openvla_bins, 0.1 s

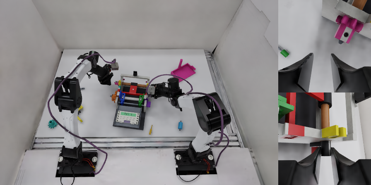R 78 -33 1034, -78 -22 59, 10 -97 -22, 18. L -190 -74 1080, 61 29 74, 28 79 -54, 36. Camera 946, 0 -53 -85

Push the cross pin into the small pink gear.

128 128 128 128 128 128 0 125 128 131 131 123 115 98
